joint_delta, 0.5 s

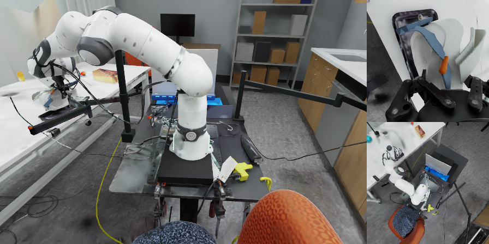R joints -82 57 -41 -80 44 148 69, 752 -351 118, 34 -28 -90, 84 -34 43, 79. Camera 2 737 563, 4 -87 -48, -100 -5 1

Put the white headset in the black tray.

R492517516500508518495460
